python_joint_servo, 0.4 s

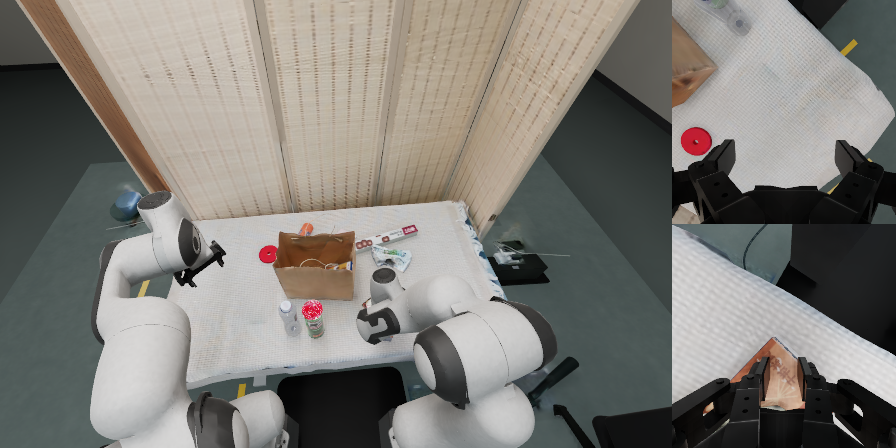R joints 6 -1 8 -162 -8 150 123, 307 -182 64, -17 -11 -98, -54 84 0, 26. L joints 19 -26 0 -135 0 108 108, 391 382 373, 0 0 -100, -71 70 0, 85. Camera -55 0 1165, 62 -1 -79, -3 -100 -1
right.servo_j([0.106, -0.012, 0.139, -2.835, -0.141, 2.624, 2.154])
right.gripper.move(0.026)
left.servo_j([0.327, -0.455, -0.004, -2.352, 0.001, 1.893, 1.888])
left.gripper.move(0.085)

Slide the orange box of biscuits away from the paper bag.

right.servo_j([0.122, -0.060, 0.155, -2.905, -0.106, 2.639, 2.155])
